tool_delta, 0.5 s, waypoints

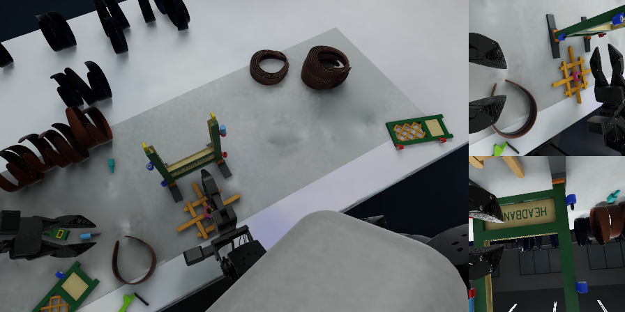R -86 761 251, -42 9 90, 6 -99 13, 32. L -366 744 85, 70 70 13, 22 -4 -98, 39. Camera 872, 0 93 38, 100 0 0

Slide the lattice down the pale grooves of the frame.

R466516493516515520499 L501500499500500500499
